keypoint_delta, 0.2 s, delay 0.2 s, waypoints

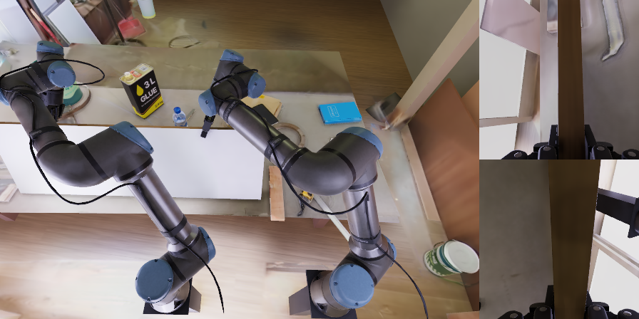R -132 761 647, -36 84 -40, -2 -44 -90, 24. L -742 754 665, -35 85 -40, 2 43 90, 24. Camera 1057, 1 83 56, 100 -1 0

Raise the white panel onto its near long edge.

R500493495501493486502515528 L500495495500492487501514530
